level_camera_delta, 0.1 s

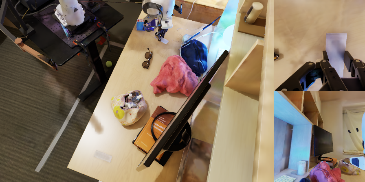R 153 1100 962, -2 100 0, 61 1 79, 34. Camera 1138, -1 89 45, 100 1 0

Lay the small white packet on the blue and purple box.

R475442521501488500490
